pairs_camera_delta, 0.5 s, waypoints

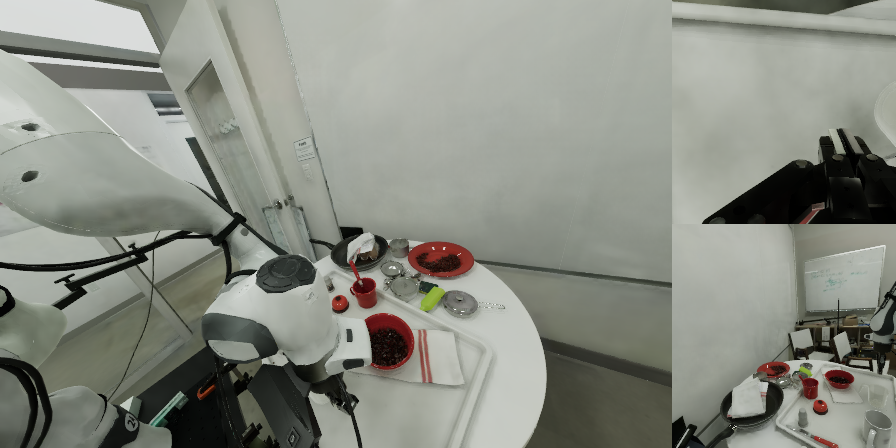R 2 357 383, 19 88 43, -71 -18 68, 0. Camera 592, -25 -89 -38

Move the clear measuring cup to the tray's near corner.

position x=-95 y=-32 z=+107 rotation rx=-4.8 ry=+7.0 rz=-4.4 grip=+39
